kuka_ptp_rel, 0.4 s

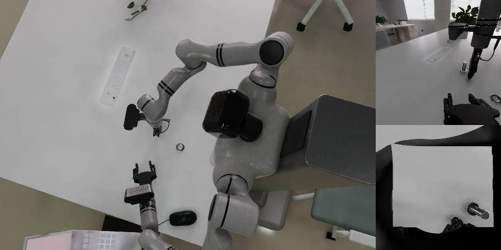R joints 74 116 -137 -52 -116 -75 233, 312 -11 38, 0 0 -100, 17 -98 0, 11. L joints 1 -84 120 79 57 42 -79, 310 162 94, 42 -72 -54, -86 -50 0, 47. Camera 107 224 1288, 7 -23 -97, -95 -31 0

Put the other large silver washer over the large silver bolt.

R: PTP_REL {A1 2.09, A2 -5.08, A3 2.44, A4 -11.08, A5 2.24, A6 -7.22, A7 6.48}
R: GRIP(44.3)
L: GRIP(48.2)
